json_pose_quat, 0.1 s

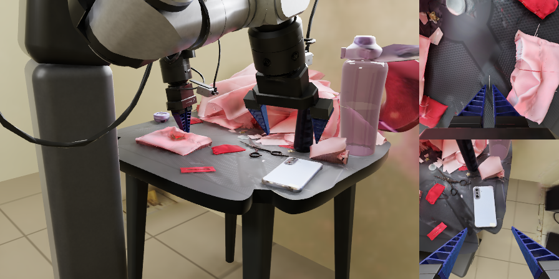R 311 -254 120, 44 21 -87, 42 -91 0, 102. L 305 200 13, 12 -17 -98, -83 -56 -1, 16. Camera -194 -793 330, 48 82 -29, 86 -51 0
{"right": {"position": [0.311, -0.254, 0.120], "rotation": [0.056, -0.944, -0.210, -0.248], "gripper": 0.102}, "left": {"position": [0.305, 0.200, 0.013], "rotation": [0.047, 0.879, -0.465, 0.095], "gripper": 0.016}}

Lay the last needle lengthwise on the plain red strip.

{"right": {"gripper": 0.103}, "left": {"rotation": [0.049, 0.879, -0.466, 0.094], "gripper": 0.000}}
